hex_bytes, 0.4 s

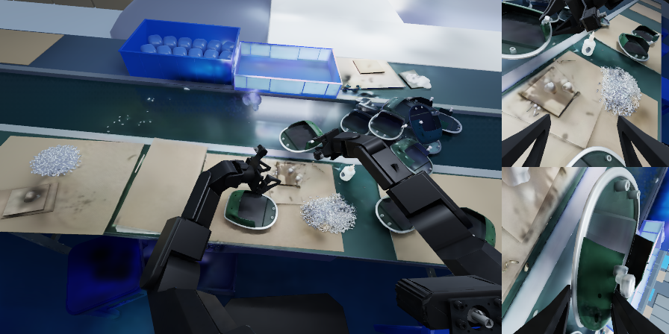R 291 657 583, -47 65 60, -37 -76 53, 37. L 102 629 409, 87 42 26, 38 -23 -89, 69. Camera 775, 4 82 57, 100 -5 0

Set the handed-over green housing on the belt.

6457C691E7C5526A6BBE079E7ED8F4754819B5C4C4
